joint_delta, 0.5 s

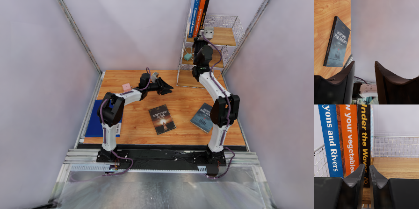R joints 13 116 106 37 18 -10, 606 -222 458, 88 -10 46, -12 -99 2, 6. L joints -27 119 79 23 45 -78, 414 -66 183, 29 -93 -20, 7 -19 98, 27. Camera -114 11 864, 51 2 -86, 2 -100 -1

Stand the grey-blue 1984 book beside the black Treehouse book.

R501491488512501498499 L500500500500500500501
